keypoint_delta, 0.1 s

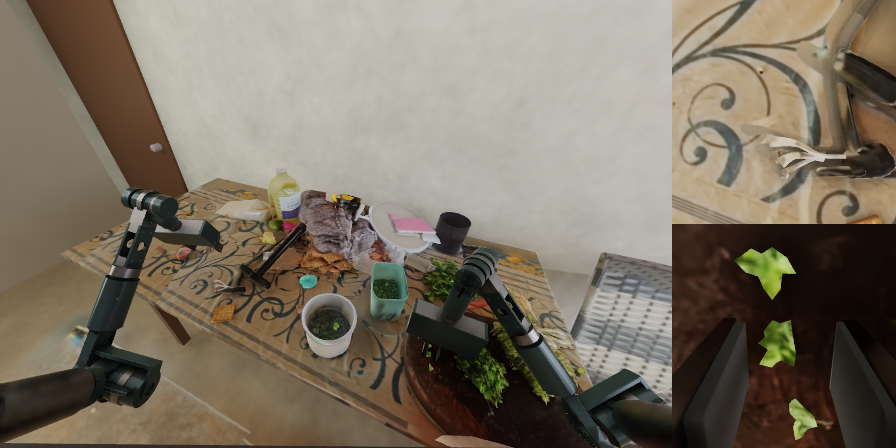R 259 609 289, 1 100 0, 90 -1 -44, 27. L -407 494 554, 3 88 47, 100 0 -7, 80. Base. Camera 673, 1 58 81, 100 -2 0

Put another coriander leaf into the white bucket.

R499501500499499502499500502 L500500500500500500500500500 B500500500
